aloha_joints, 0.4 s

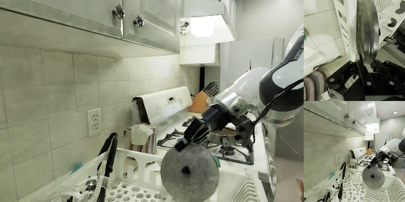R joints -97 46 76 -162 -22 195 0, 494 52 156, 58 54 -61, -6 78 63, 22. Camera 340 506 369, 47 -87 -16, -88 -48 0
[-1.684, 0.806, 1.328, -2.828, -0.388, 3.403, -0.007, 0.25]

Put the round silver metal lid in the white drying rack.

[-1.675, 0.806, 1.315, -2.826, -0.379, 3.404, -0.018, 0.00]
